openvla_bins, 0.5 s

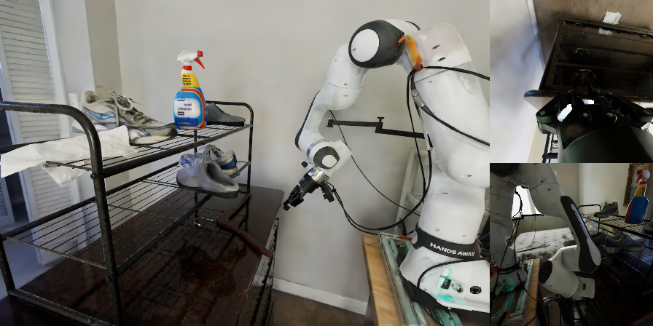R 180 184 1026, -61 72 32, -17 28 -95, 33. Camera 436, 5 -96 -27

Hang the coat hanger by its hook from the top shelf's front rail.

109 103 72 119 62 85 137
